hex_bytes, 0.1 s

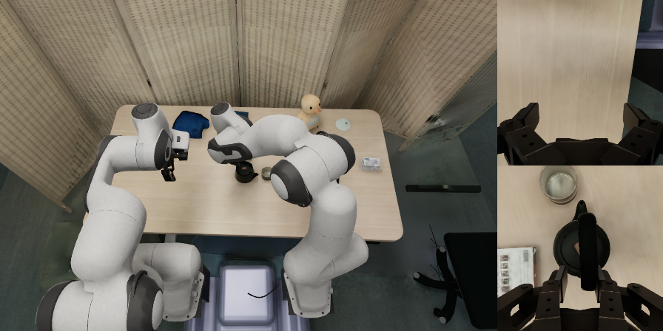R -54 1124 640, 17 98 -7, -37 0 -93, 28. L -279 937 502, 0 100 1, 3 1 -100, 85. Camera 1245, -1 88 48, 100 1 0

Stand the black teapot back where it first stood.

8008008007FA805800FFF800800800800800800003
